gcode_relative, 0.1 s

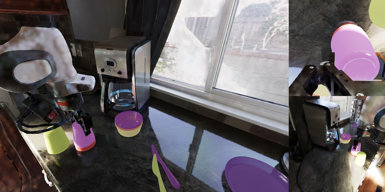R 435 94 73, 9 1 -100, -9 100 0, 64. Camera 285 -338 426, 67 57 -47, 65 -76 1

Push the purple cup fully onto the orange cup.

G91 G1 X-0.1 Y-1.9 Z-0.9 A0.0 B0.0 C0.0 S23.7
